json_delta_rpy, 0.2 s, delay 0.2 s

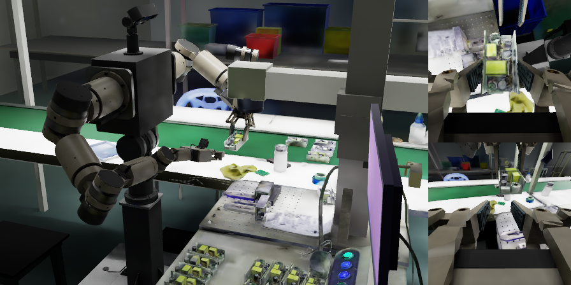R 338 -34 179, 21 93 -30, 98 -21 1, 35. L 382 68 211, -7 -42 -90, -98 19 -1, 49. Camera 898 -1615 833, -32 88 -34, 94 34 0

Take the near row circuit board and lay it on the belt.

{"right": {"grip": 0.48}, "left": {"position": {"x": 6.6, "y": 38.7, "z": 27.4}, "rotation": {"roll": -1.3, "pitch": -0.6, "yaw": 7.6}, "grip": 0.07}}
